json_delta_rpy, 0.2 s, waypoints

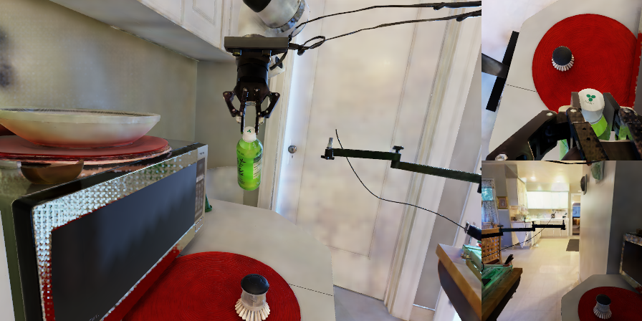R 613 -72 378, -15 39 -91, 97 25 -5, 29. Camera 440 497 428, 31 -93 -21, -94 -33 7

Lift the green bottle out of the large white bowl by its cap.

{"arm": {"position": {"x": 7.3, "y": -1.5, "z": -47.0}, "rotation": {"roll": 12.1, "pitch": 0.9, "yaw": -8.5}, "grip": 0.00}}
